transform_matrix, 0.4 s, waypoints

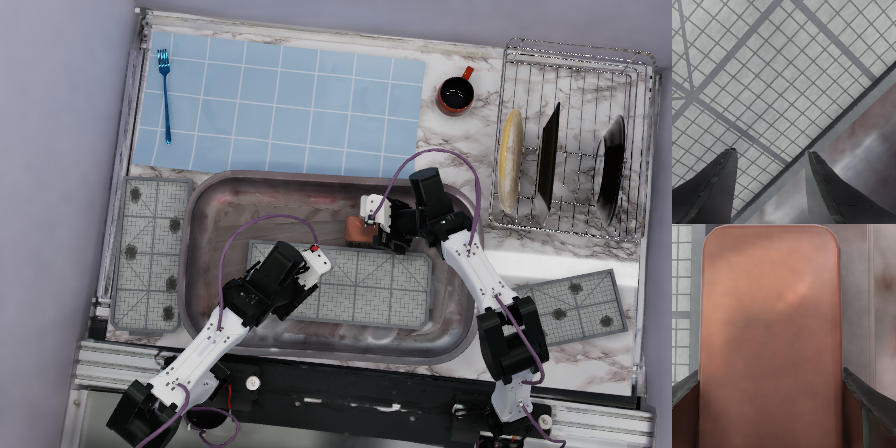R 345 3 45, -9 79 -60, 100 6 -8, 53. L 190 157 77, 20 -36 -91, -68 -72 14, 32. Camera 148 55 1505, 14 2 -99, 13 -99 0
right matrix: 0.026 0.995 -0.093 0.345 0.607 0.058 0.792 0.003 0.794 -0.076 -0.603 0.045; gripper: 0.053
left matrix: 0.704 -0.680 0.203 0.190 -0.591 -0.721 -0.362 0.157 0.393 0.135 -0.910 0.077; gripper: 0.032

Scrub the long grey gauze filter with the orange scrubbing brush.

right matrix: -0.019 0.998 -0.059 0.356 0.579 0.059 0.813 0.002 0.815 -0.019 -0.579 0.031; gripper: 0.070
left matrix: 0.209 -0.973 0.101 0.159 -0.735 -0.225 -0.640 0.080 0.645 0.059 -0.762 0.083; gripper: 0.034
